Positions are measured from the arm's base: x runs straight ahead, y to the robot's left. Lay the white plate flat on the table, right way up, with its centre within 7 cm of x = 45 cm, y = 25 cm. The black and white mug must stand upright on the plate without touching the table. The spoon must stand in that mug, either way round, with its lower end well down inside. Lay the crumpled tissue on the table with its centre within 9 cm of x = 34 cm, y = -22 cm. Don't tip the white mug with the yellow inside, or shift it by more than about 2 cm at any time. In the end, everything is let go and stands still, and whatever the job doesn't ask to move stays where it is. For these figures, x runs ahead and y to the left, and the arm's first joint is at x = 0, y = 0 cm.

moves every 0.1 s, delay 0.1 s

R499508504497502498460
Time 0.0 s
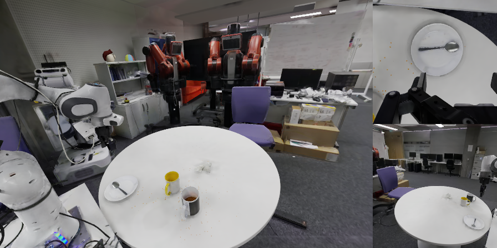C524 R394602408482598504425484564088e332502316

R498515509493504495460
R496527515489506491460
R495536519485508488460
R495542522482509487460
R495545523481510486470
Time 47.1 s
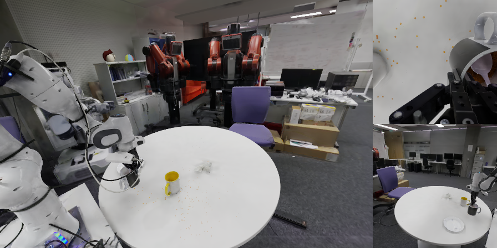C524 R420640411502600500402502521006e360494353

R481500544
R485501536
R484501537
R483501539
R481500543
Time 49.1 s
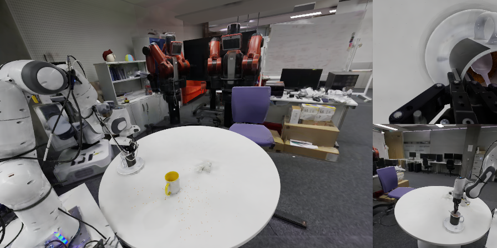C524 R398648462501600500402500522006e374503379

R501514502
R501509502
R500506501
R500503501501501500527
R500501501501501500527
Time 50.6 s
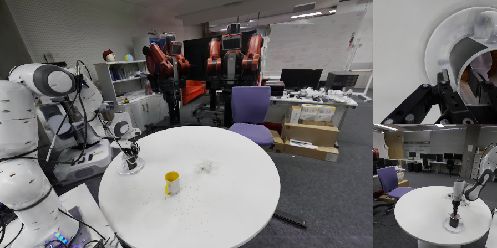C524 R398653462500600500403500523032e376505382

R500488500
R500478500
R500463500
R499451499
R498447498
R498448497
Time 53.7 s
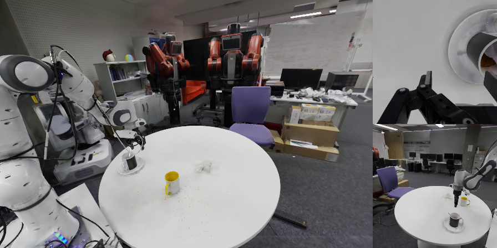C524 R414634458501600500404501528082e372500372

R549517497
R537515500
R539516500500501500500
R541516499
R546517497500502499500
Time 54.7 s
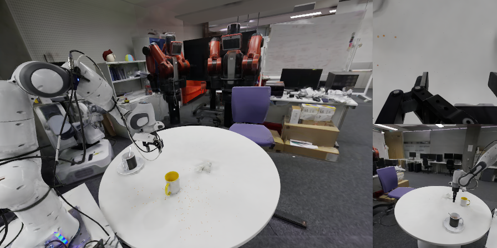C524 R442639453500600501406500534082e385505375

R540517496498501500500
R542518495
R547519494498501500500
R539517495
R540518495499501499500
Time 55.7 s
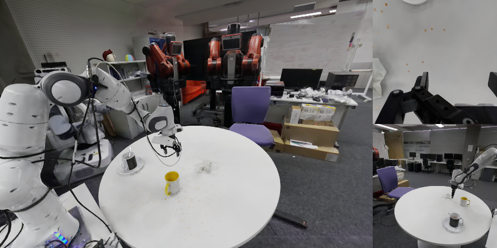C524 R470644447501600502408500540082e398514378

R547520494498502500500
R539519496
R540520496
R542521496499501500500
R547522495499502500500
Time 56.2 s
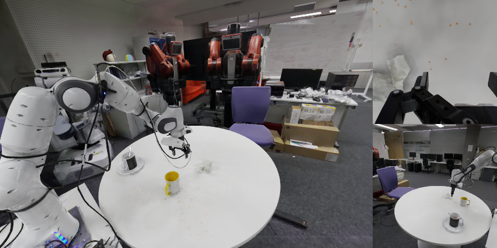C524 R484646445501600501409500542082e405520379

R538521496
R539522496
R537522497499501501500
R537521497
R534520497499501500500
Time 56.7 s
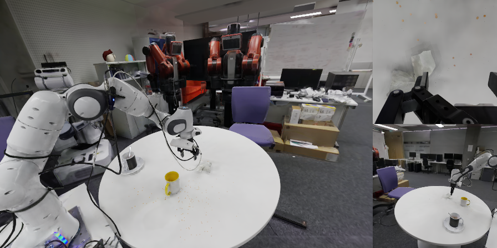C524 R498648442501600501411500545082e411527380

R526519498
R521519499
R518518500499501500500
R517517499
R515517498
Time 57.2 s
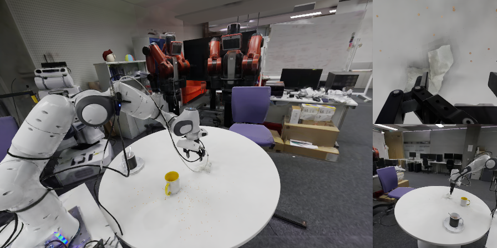C524 R505649441501600501411500546082e415532380

R514517498
R513517498
R513517498
R512517498
R509516498
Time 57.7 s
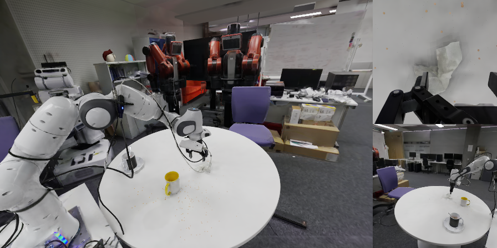C524 R509650441501600501412500547082e417535381

R506516498
R504515499
R503515499
R502515499
R502515498
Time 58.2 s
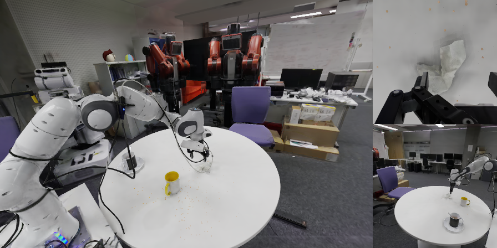C524 R510650441501600501412500547082e418537381

R502514499
R502510500
R502504501
R502500502
R501497502
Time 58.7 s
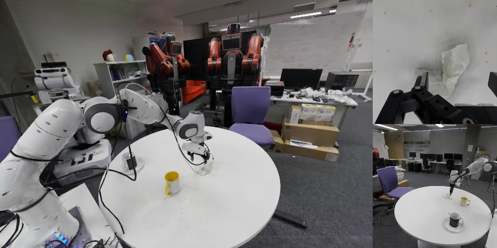C524 R511654440500600500411500546082e419539382

R500497501
hold
R499499498
R499500498
hold
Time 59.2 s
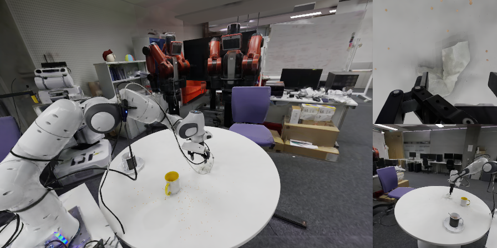C524 R511654441501600500411501546082e419539382

hold
hold
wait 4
R499499499
R499498499
R499498499
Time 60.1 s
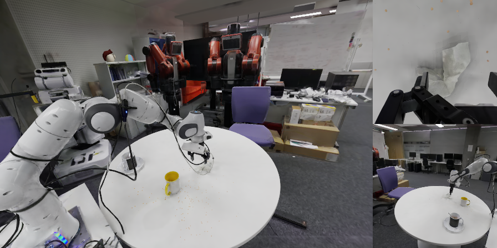C524 R511654440501600500411501546082e419539382

R499498499
hold
hold
hold
hold
hold
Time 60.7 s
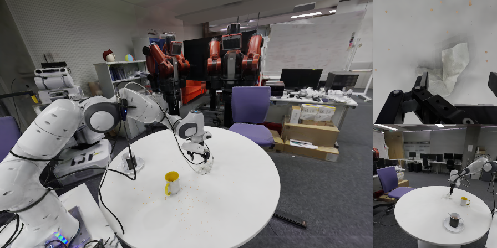C524 R511654440501600500411501546082e419539382

R500514501500503501500
R500527501500505501500
R500538502500507500500
R502547503500507500500
R503545503500506499500
R505539504499504499500
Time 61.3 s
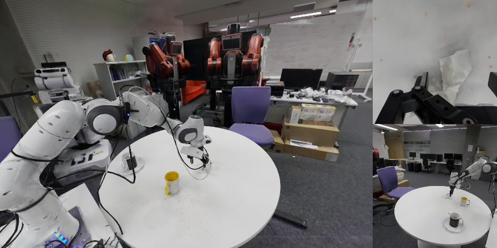C524 R509664439500600501415499552082e420542383

R506528505
R507520506
R508512507499501499460
R508508507499500499460
R508506507499500499460
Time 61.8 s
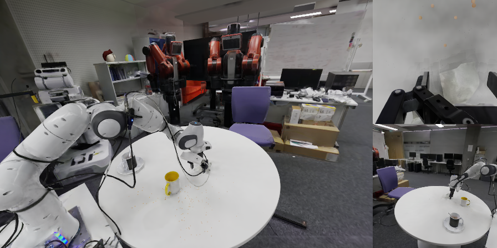C524 R509670439500600500416499554069e421546384

R507506507499500499460
R506507506499500499460
R506507506499500499460
R505507505499500499461
R504504504500500500461
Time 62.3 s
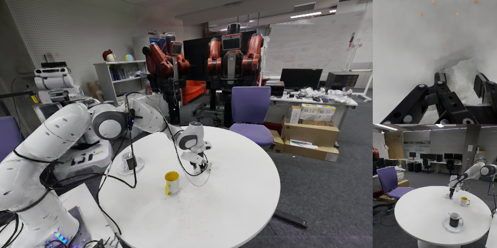C524 R510671440501600500415501553039e421547384

R502503502500500500461
R500503500
R499503499
R498503498
R498503498
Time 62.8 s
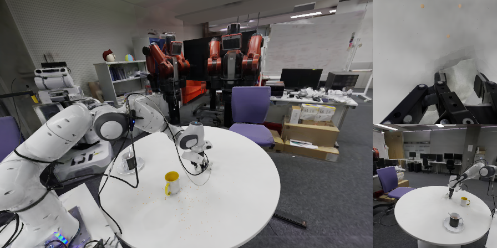C524 R511671441501600500415501553039e421548385

R498495498
R498488498
R498473498
R497459498
R496449497
R494444496
R493456495
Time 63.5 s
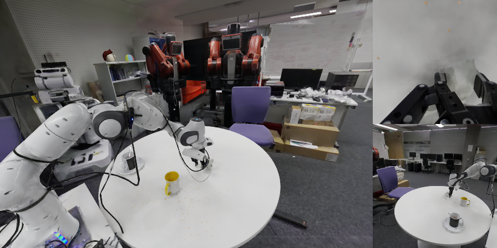C524 R513662442502600501416501554039e421546384

R491471493
R490484493
R489492492
R489493492
R490492493
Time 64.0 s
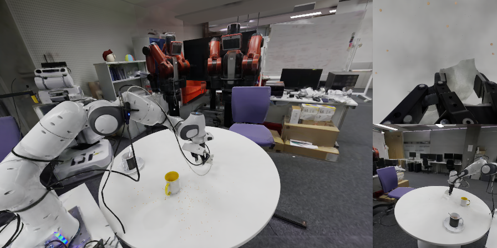C524 R513657442501600500416501554039e419542384

R491491494
R492493494
R493496495
R496500497
R498503499
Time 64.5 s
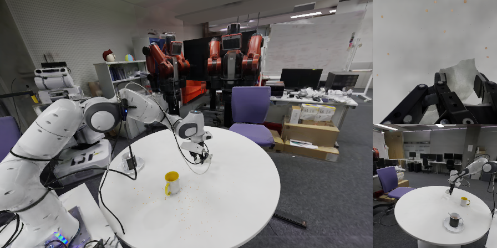C524 R510654440501600500416501554039e418539383

R501503500
R503503501
R504502502
R504501502
R504501502
R504501502
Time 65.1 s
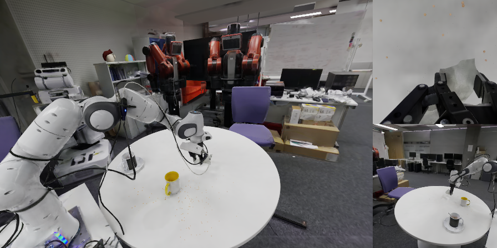C524 R510654440500600500416501554039e418538383

R503502502
R503502502
R502502502
R502502502
R502502502
R502502502
R502501501
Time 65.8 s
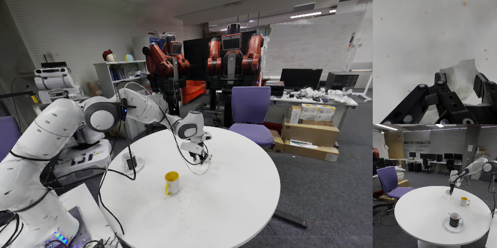C524 R510655440501600500415501553039e418538383

hold
hold
hold
hold
hold
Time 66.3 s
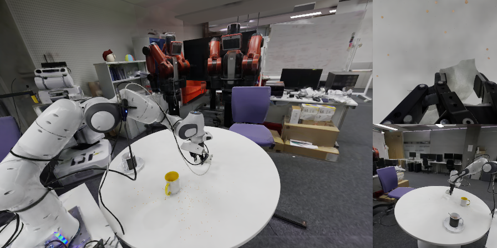C524 R511655440501600500416501554039e418538382

R495500487500503501490
R492501474500506501490
R489501460500509501490
R485500450499511500490
R482496448499511500490
R479493447499512499490
R476492447499513499490
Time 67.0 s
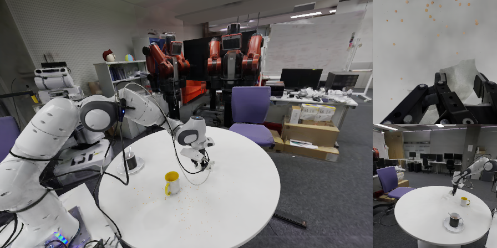C524 R510658426500600501421499562039e418535378

R475492446499513500490
R477491459499510500490
R478492459499511500490
R478492457499511499490
R478493452499513499490
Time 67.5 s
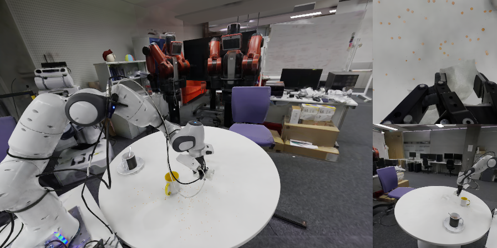C524 R506658411500600501429499570039e416527372

R480493461499510499490
R479493460499510499490
R477493458499511499490
R475493454499513500490
R478492464499510500490
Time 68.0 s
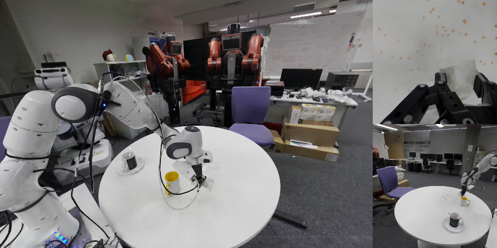C524 R502659396500600500437500578038e413522368

R475492464500510499490
R471492463500511499490
R467493459500513499490
R462493456499513499490
R458492457499514499490
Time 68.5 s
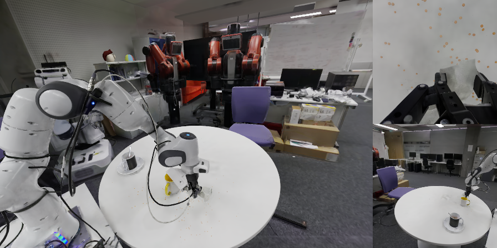C524 R496660383500600500447500585038e410518364

R455492459500514499490
R464491472500510499490
R461490476500510499490
R457490478500512499490
R453491478500513499490
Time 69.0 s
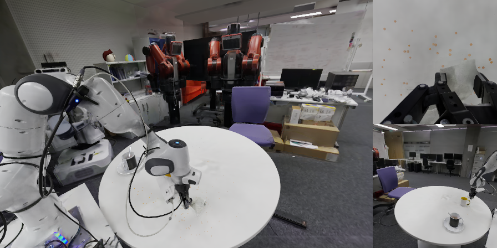C524 R485661372500600500457500590038e405512360

R447492483500513499490
R444491488500513499490
R442490493500513499490
R441490498500513499490
R440491501500514499490
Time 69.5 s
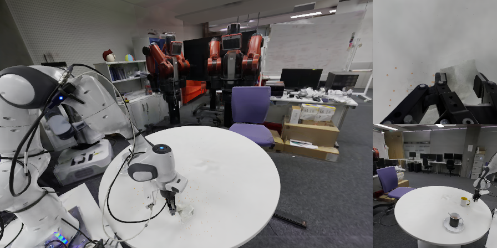C524 R469662367499600499470500595038e399507359

R442491503500513498490
R444497503500513498490
R447501503500512498490
R458507502500510499490
R470511501500507499490
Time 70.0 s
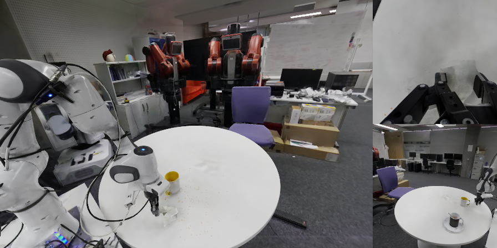C524 R451664368499600499483501598038e393504359

R482512501501505499490
R490515501501503499490
R494515499
R496514497
R498510497
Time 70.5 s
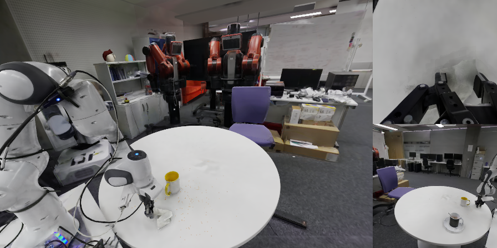C524 R447669369500600500486500599038e396506361

R500507498
R500503499500501499535
R500501499500501499535
R500500499500501499535
R499500500500500499527
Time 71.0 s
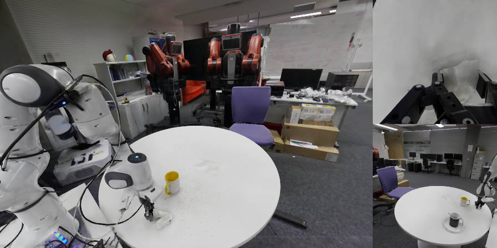C524 R447671369500600500487500599055e398507361

R499499500500500499518
R499499500500500499508
hold
R498499499
R498499499
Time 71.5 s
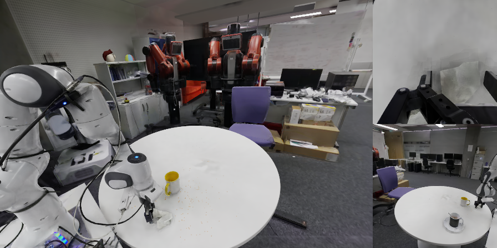C524 R447671369501600500487500599073e398507361

R497499499
R498499499
R498499500
hold
R500489500
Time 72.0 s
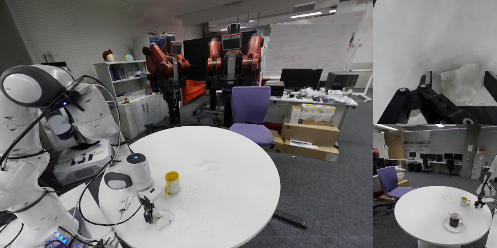C524 R447671368501600499487501599073e397506361

R500480500
R500466500
R498454501
R496445502
R493439503
R491442502
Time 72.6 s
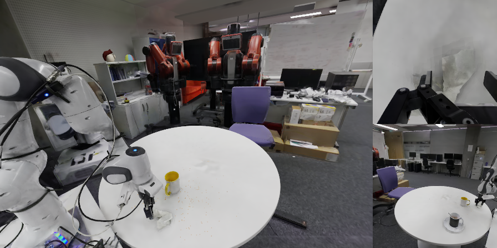C524 R449659368502600499485501599073e387501357

R491447501
R491463500
R492478499
R492489499
R493496498499501502500
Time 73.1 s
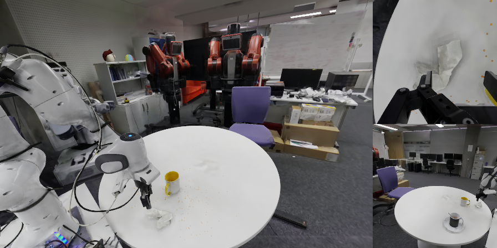C524 R448646369502600501486499599073e373495350

R495498498498501502500
R497497498498501502500
R498497499
R500496500
R501497500
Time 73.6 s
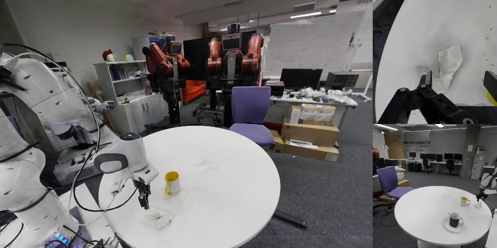C524 R446646368500600499486501599073e372495349

R502498500
R502499500
hold
hold
hold
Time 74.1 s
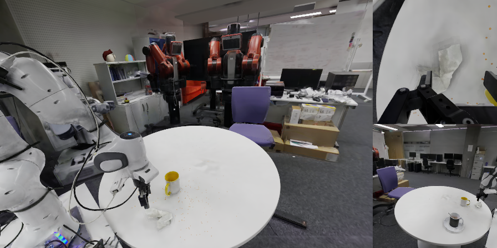C524 R447646368501600499487501599073e372495349

hold
hold
hold
hold
hold
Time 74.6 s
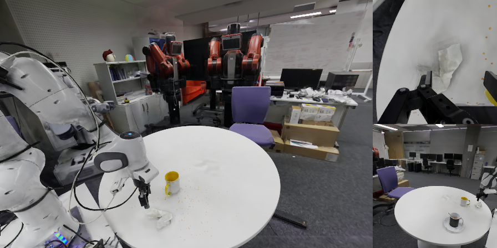C524 R447646369501600499487501599073e372495349

hold
hold
hold
hold
hold
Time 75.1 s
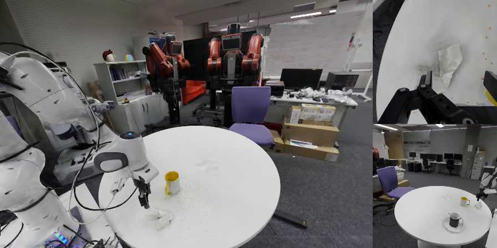C524 R447646368501600499487501599073e372495349

done
